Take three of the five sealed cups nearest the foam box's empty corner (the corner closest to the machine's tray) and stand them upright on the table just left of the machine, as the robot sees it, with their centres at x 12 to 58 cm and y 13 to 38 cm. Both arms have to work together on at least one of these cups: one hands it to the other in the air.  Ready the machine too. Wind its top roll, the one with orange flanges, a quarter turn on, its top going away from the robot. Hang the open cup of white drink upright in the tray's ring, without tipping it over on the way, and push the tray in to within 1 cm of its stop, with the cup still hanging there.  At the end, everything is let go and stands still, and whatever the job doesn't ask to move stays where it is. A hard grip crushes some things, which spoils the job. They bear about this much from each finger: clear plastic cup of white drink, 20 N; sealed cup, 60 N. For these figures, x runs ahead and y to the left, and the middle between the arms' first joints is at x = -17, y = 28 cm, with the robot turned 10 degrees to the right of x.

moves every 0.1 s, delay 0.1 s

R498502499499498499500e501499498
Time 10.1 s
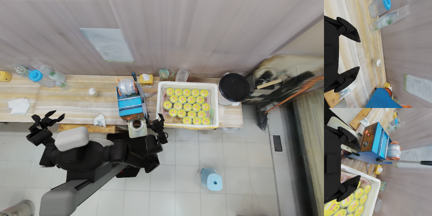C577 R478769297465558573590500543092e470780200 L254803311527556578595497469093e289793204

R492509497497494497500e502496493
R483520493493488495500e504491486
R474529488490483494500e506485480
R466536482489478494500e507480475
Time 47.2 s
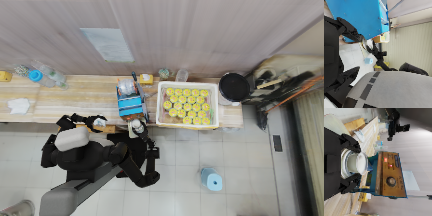C577 R433813285438507578578500563077e469757172 L378784271590531470469500405092e268783225

R500500500500500500505
hold
hold
R500499500500500500508
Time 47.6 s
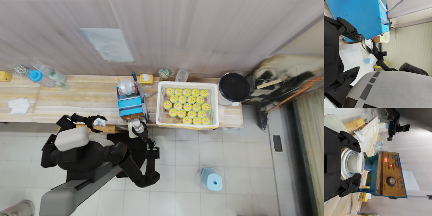C577 R433813285438507578578500563083e469757172 L378784271590531470469500405092e268783225

R500499500500500500509
R500499500500500500508
hold
R503501495
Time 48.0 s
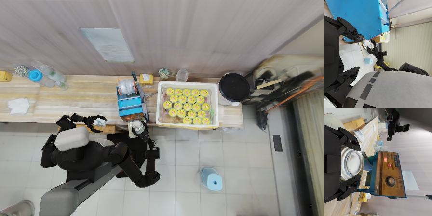C577 R433812285438506578578500563091e469757172 L378784271590531470469500405092e268783225

R506501491499500499500
R509502489
R509501489498500499500
R509501489
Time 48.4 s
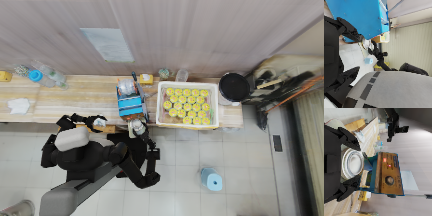C577 R435811282438507578578500563092e470755171 L378784271590531470469500405092e268783225

R508500489498500499500
R508501489
R508501489499500499500
R509501489499500498500
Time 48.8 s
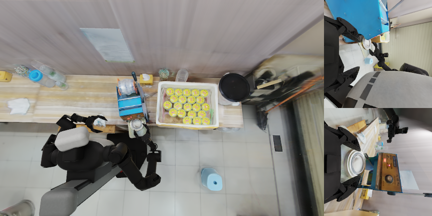C577 R437811279438509578578500563092e470752169 L378784271590531470469500405092e268783225

R509501490
R506501493
R505501494498500500500
R506500493
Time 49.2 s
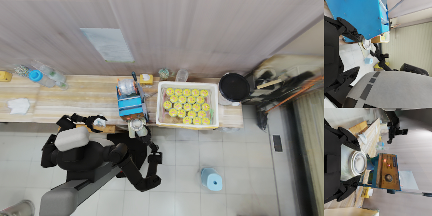C577 R440811275438510577578500563092e471749168 L378784271590531470469500405092e268783225

R505499493498500499500
R505497493498501498500
R505494493498501498500
R505492493498502498500
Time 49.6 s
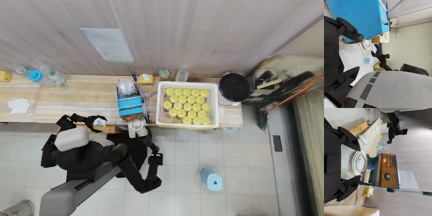C577 R442809273438513578578500562092e471745167 L378784271590531470469500405092e268783225

R505491493497502499500
R504491493497502499500
R505491494497502498500
R503495496
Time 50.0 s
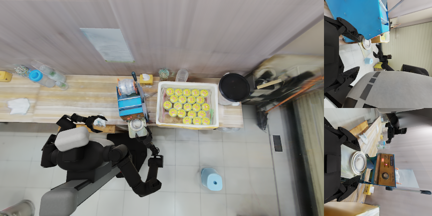C577 R444805271440516579580500560092e471739164 L378784271590531470469500405092e268783225

R501499498
R500502499
R500502499
R501502499
R501502499
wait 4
R498504496499501499460
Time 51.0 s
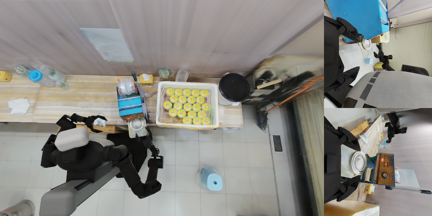C577 R445804270441518579580500560092e471736164 L378784271590531470469500405092e268783225

R495507493497502498460
R494508491496503498460
R493507491496504498460
R493508491496504498460
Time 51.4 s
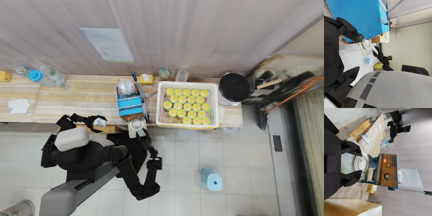C577 R444807268444522580582500558055e468735162 L378784271590531470469500405092e268783225

R493508491496503498460
R494508491496503498468
R494507491496503498482
R493508492496503498500
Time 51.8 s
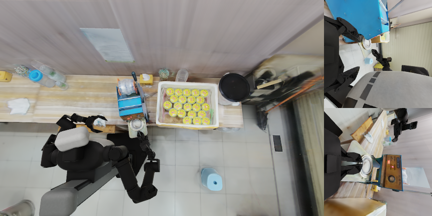C577 R441811264449529581585500553002e464731158 L378784271590531470469500405092e268783225

R494509494497503498500
R495510498498502499500
R497510501
R498508506
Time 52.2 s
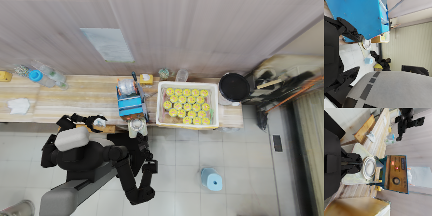C577 R440815261453534581587500550000e461731157 L378784271590531470469500405092e268783225

R498508509e507508505
R497503512e509506506
R496501513
R495498515
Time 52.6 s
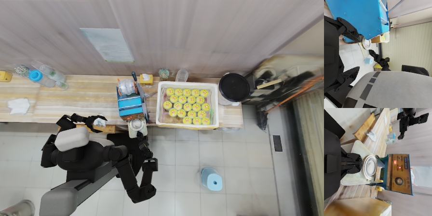C577 R439818265453535581587500550000e463734158 L378784271590531470469500405092e268783225

R495498517
R496497514
R497497514
R497498515
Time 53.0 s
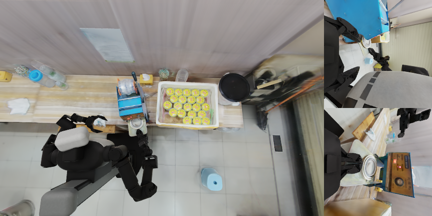C577 R438818269453535581587500550000e465736160 L378784271590531470469500405092e268783225

R497497516
R497497516
R497497517
R497497516
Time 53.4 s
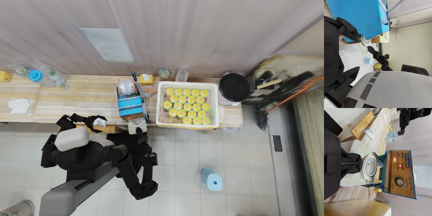C577 R437818275453535581587501550000e466738161 L378784271590531470469500405092e268783225

R497497516
R497497517
R497497516
R497497516
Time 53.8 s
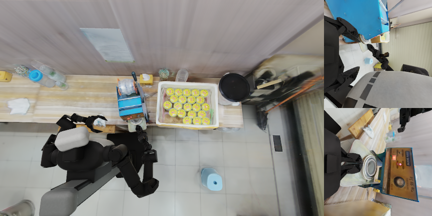C577 R436818280453535581587500550000e468741163 L378784271590531470469500405092e268783225

R497497517
R497497516
R497496515
R496497516
